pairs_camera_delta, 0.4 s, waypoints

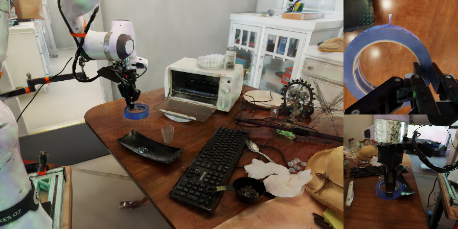R -181 -40 1011, 0 88 47, -71 -33 62, 17. Camera 542, -1 -89 -46

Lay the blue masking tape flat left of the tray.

position x=-12 y=+6 z=+61 rotation rx=-0.4 ry=+0.6 rz=+0.0 grip=-17
